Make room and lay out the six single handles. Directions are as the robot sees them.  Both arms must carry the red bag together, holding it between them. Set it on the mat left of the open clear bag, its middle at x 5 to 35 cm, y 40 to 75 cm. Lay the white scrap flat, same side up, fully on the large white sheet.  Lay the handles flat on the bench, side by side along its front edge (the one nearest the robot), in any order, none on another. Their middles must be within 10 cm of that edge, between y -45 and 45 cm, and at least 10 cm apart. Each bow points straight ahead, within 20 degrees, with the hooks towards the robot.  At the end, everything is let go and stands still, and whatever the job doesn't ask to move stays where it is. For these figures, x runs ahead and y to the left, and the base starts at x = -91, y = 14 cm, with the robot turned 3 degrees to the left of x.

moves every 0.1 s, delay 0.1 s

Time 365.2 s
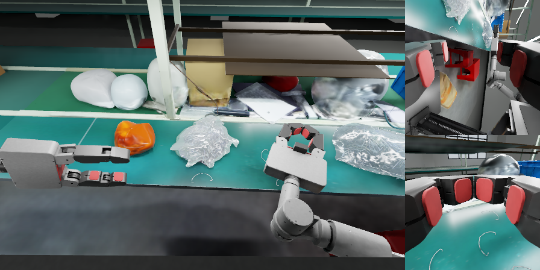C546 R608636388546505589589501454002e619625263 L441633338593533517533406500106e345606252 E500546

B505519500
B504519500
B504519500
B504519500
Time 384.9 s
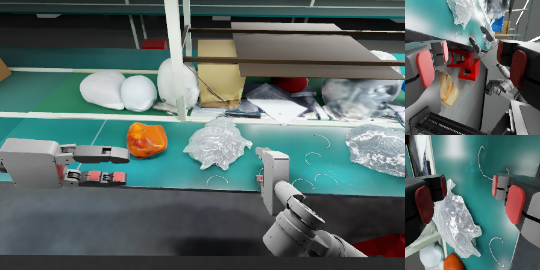C546 R561672369511569571498572430105e598632257 L438635342593533518533406501106e343608255 E500546

R500500500500500500500 B500500500
R500500500500500500500
R508501499
R507495496
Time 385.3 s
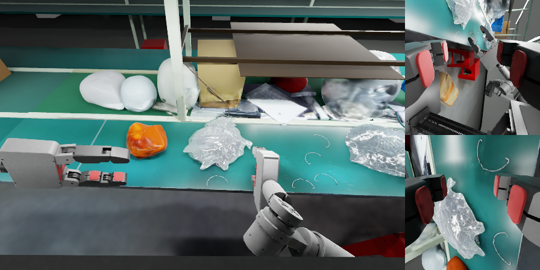C546 R560671369516569570493572431106e592632258 L438635342593533518533406501106e343608255 E500546

R516501496
R511501499e508502499
R504500501
hold
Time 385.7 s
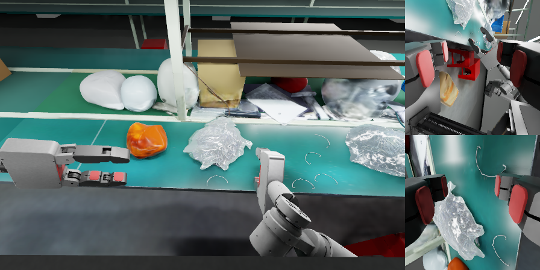C546 R563671368515570570492572431106e594632258 L438635342593533518533406501106e343608255 E500546

hold
hold
R499491500
R497483500
R513482510500502501500
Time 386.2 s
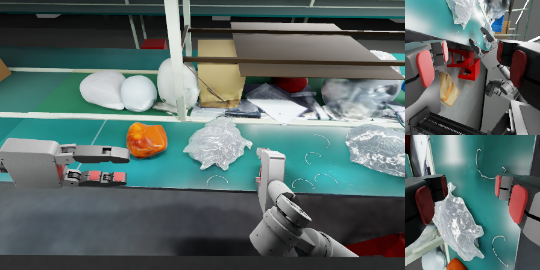C547 R562668363515570570493571430106e594631256 L436634337593533519533406501106e341607249 E500546

R530483519500504501500e516493525
R545490525501506501500e528493525
R552497528501507501500
R555500529501507501500
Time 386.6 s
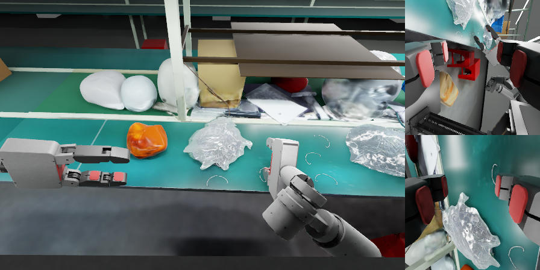C547 R577663373519570569487572432106e600628263 L436634337593533519533406501106e341607249 E500546

R555499529501507502500
R554499529501507502500
R554500529500507501500
R554500529500507501500e527489514
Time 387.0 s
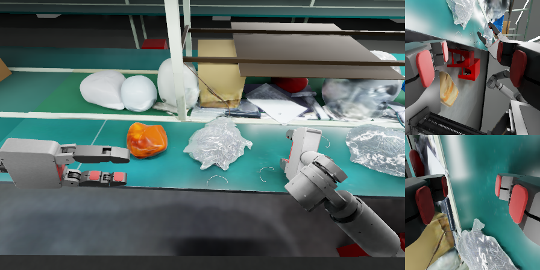C547 R600664385524570568478572434106e610626267 L436634337593533519533406501106e342607249 E500546

R554499529501507502500e528488513
R554499529501507502500
R554499529501507501500
R554499530501506501500
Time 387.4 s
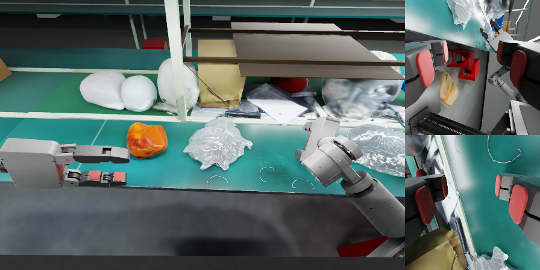C547 R622664397530569566470572437106e620621272 L436634337593533519533406501106e342607249 E500546

R554499530501506502500
R554498529501507502500
R553498529501507502500
R553498530501507502500
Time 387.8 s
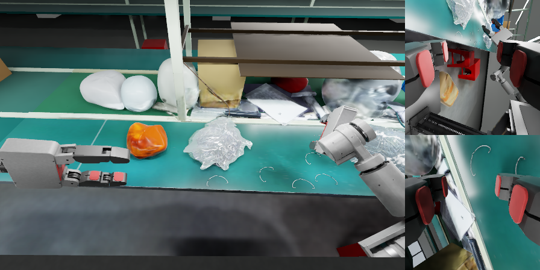C547 R645664409534570563463572441106e626615278 L436634337593533519533406501106e342607249 E500546

R554498530501507501500e513475521
R540505522500505501500e510481515
R528512515500503501500
R512511508
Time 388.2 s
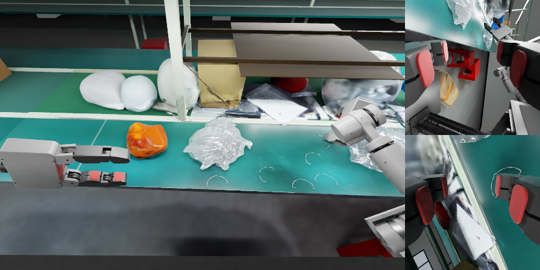C547 R662666418538570561458571444106e629608284 L436634337593533519533406501106e342607249 E500546

R503508503
R500504501
hold
hold
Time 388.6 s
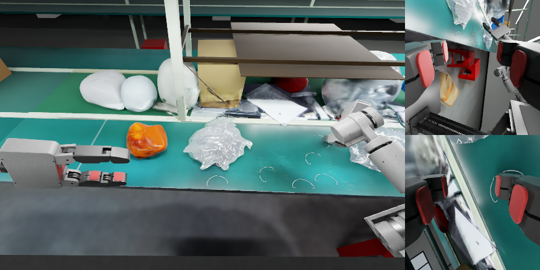C547 R663669418538570560457571444106e629608284 L436634337593533519533406501106e342607249 E500546

hold
R498500500
R496501501
R495503502501501500500
R493504502
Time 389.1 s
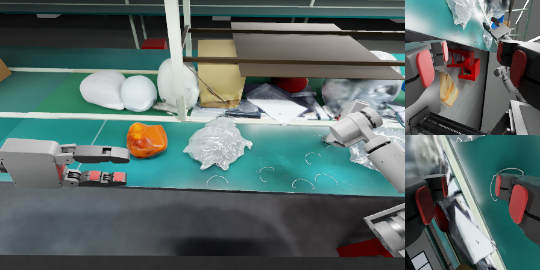C547 R662668419538570561457572445106e628608285 L436634337593533519533406501106e342607249 E500546

R496503501
R498503500
hold
hold
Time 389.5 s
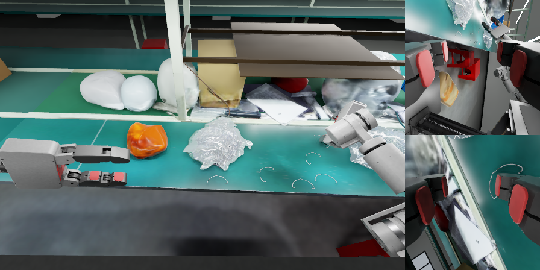C547 R661670419538569561457572445106e627609285 L436634337593533519533406501106e342607249 E500546

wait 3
R500502500
R500502500
R500502500
R500502500
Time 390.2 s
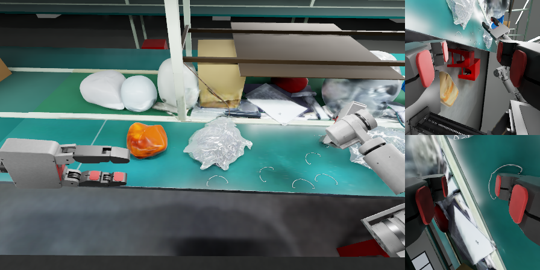C547 R661670419538569561457572446106e627609284 L436634337593533519533406501106e342607249 E500546

R500503500
R500502500
R500502500
R500503500
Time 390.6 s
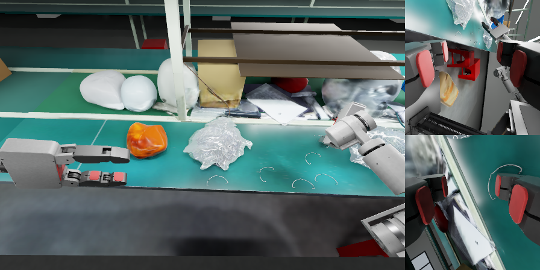C547 R661671419538569561457572446106e627609284 L436634337593533519533406501106e342607249 E500546

R500503500
R500500500
R500500500
hold
R499500500
R499499499
R499498499
hold
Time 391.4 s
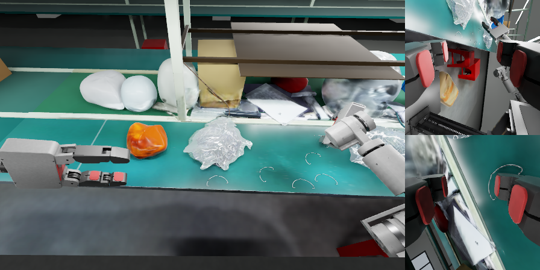C547 R661671419538569561457572446106e627609284 L436634337593533519533406501106e342607249 E500546

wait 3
R501501499
R502501499
R504501497499501500500
R505500496
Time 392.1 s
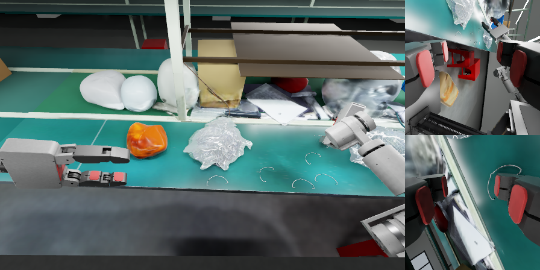C547 R661671419538569561457572445106e627609284 L436634337593533519533406501106e342607249 E500546

R506500494500502500500
R506502492
R505502491500502500500
R505501490500503500500
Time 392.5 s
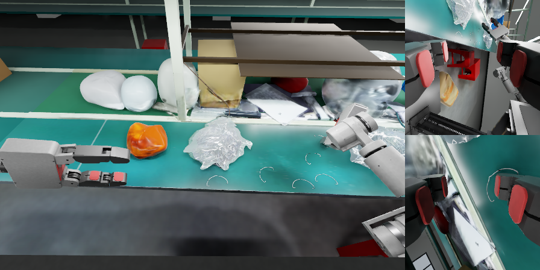C547 R662671416539570560455572447105e628610283 L436634337593533519533406501106e342607249 E500546

R504501490
R503502490500502500500
R503502493
R502501494
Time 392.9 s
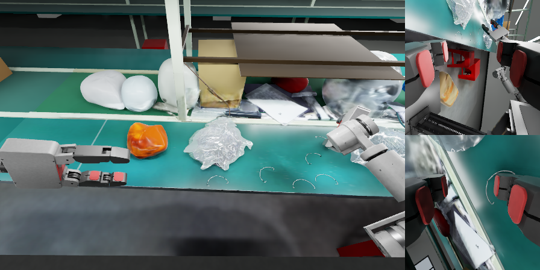C547 R664671413541569559453572449105e629612281 L436634337593533519533406501106e342607249 E500546

R502500493500501500500
R502501492
R501503495499501500500
R501503496
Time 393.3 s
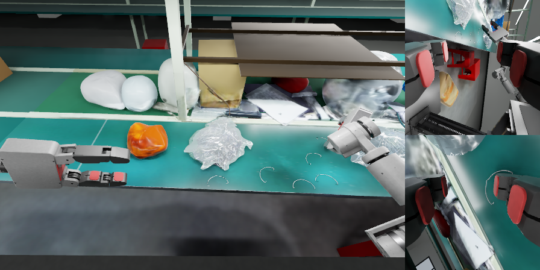C547 R664671411542569559452572449105e629613279 L436634337593533519533406501106e342607249 E500546

R501500495500501499500
R501500494
R502501495500501500500
R501501495
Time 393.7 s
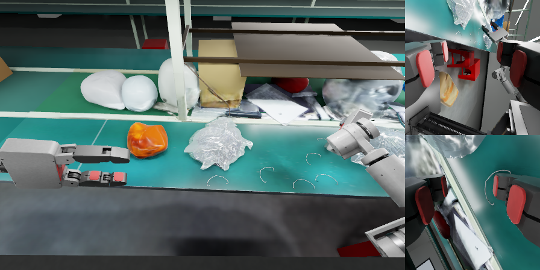C547 R665672409543569558452572450105e629613279 L436634337593533519533406501106e342607249 E500546

R500501497
R501501497
R501500496499501500500
R501500495
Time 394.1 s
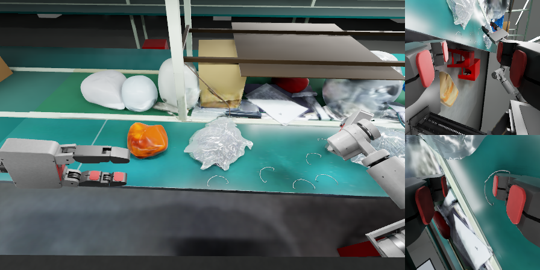C547 R665672407543569558451572450105e629614278 L436634337593533519533406501106e342607249 E500546

R500500496
R500501496
R501501496500501500500
R501501496
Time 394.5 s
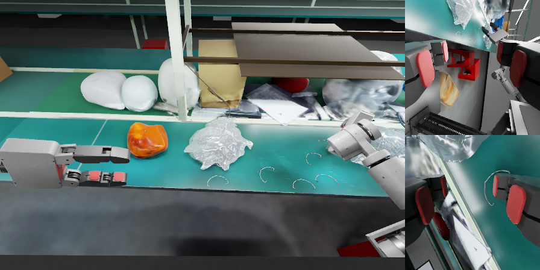C547 R665672406544570557451572450105e629614278 L436634337593533519533406501106e342607249 E500546

R500501496
R500501496
R500501497
R501501498
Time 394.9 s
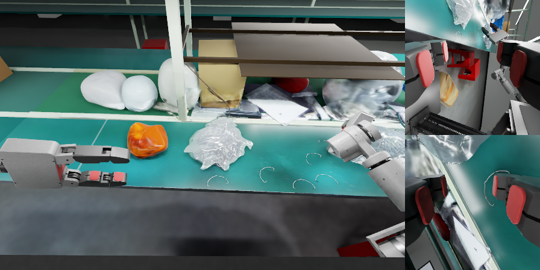C547 R665672405544570557451572450105e630615277 L436634337593533519533406501106e342607249 E500546

hold
hold
hold
R500500500
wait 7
R500501499
R500501497
R500500495500501500500
R501500493500503500500
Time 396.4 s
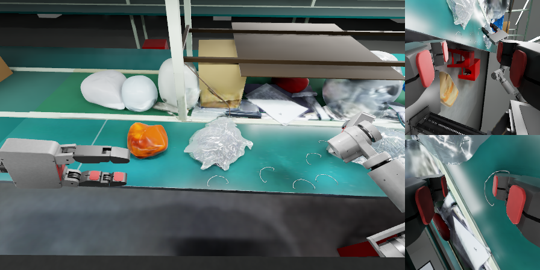C547 R665672404544569557450572451105e629615276 L436634337593533519533406501106e342607249 E500546

R502501490500504500500
R502501489500505500500
R502501488500506500500
R501500488499505500500
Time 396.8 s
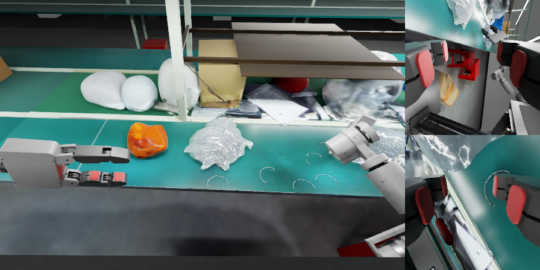C547 R667671400548569553446572455105e628616276 L436634337593533519533406501106e342607249 E500546

R501500487499504499500
R501502488500504499500
R500502493
R500501493500502500500
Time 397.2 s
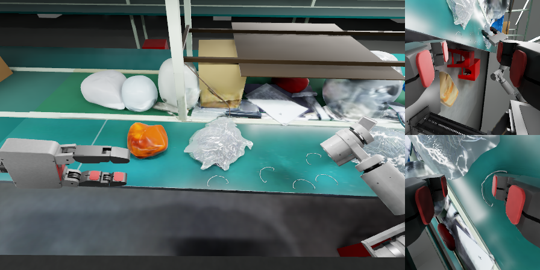C547 R667672396552569551445572458104e627617276 L436634337593533519533406501106e342607249 E500546

R500501491
R500501492
R500501493499501500500
R499501493499502500500
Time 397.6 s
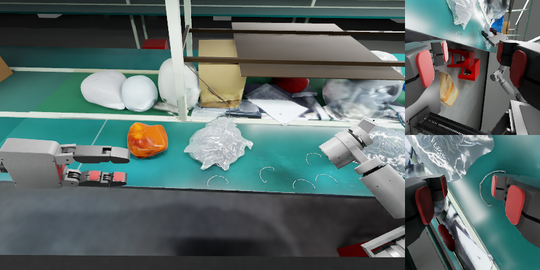C547 R666672393552569550444572459103e626618275 L436634337593533519533406501106e342607249 E500546

R499500492
R500500494
R500501495500501500500
R500501495
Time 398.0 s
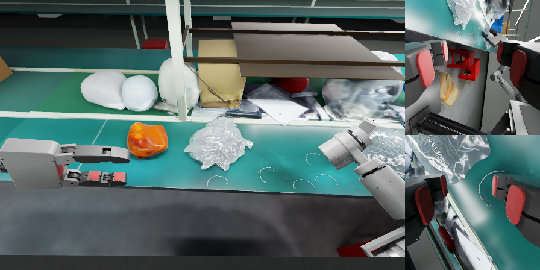C547 R666671390553569549443572460104e626618274 L436634337593533519533406501106e342607249 E500546

R500501495500501500500
R499501495
R500501495
R500501496499501500500
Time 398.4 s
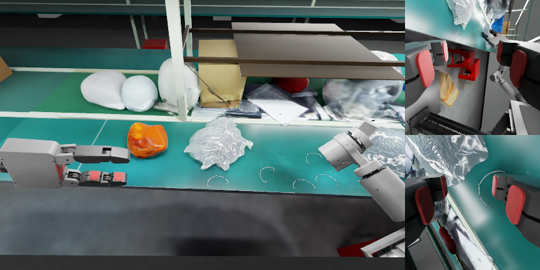C547 R666672389554569548443572460104e626619274 L436634337593533519533406501106e342607249 E500546

R500501497
R499500496
R499500496500501500500
R500501496
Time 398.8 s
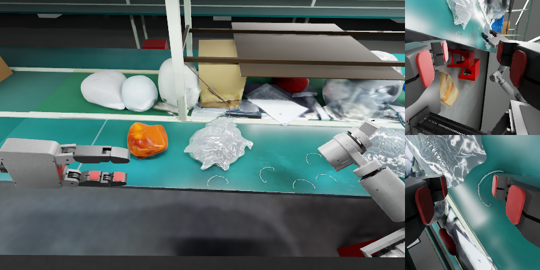C547 R666671387554569547442572461105e625619273 L436634337593533519533406501106e342607249 E500546

R500501496
R499500496
R499500496
R500501496500501500500
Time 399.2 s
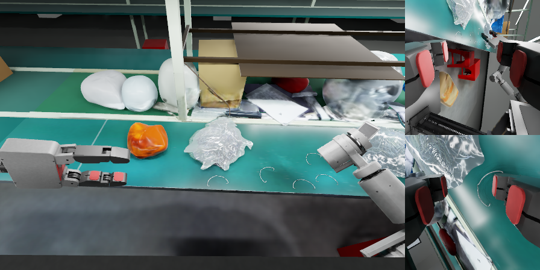C547 R665672386554569547442572461106e625620273 L436634337593533519533406501106e342607249 E500546

R500501497
R500500498
hold
hold
